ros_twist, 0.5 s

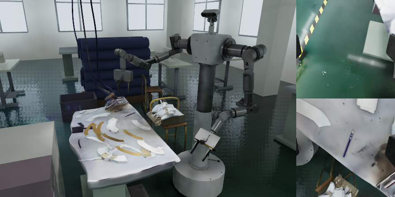R 624 -372 284, 0 -1 -100, 47 -88 0, 94. L 538 419 25, 71 -1 -70, 0 -100 1, 94. Base. Head 0 34. Camera 1525 1240 877, -55 -76 -34, -81 58 0

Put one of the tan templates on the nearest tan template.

right_twist: {linear: {x: 0.000, y: 0.000, z: 0.000}, angular: {x: 0.00, y: 0.00, z: 0.00}}
right_gripper: {position: 0.094}
left_twist: {linear: {x: 0.000, y: 0.000, z: 0.000}, angular: {x: 0.00, y: 0.00, z: 0.00}}
left_gripper: {position: 0.094}
cmd_vel: {linear: {x: 0.049, y: 0.002}, angular: {z: 0.072}}
head: {pan: 0.00, tilt: 0.00}
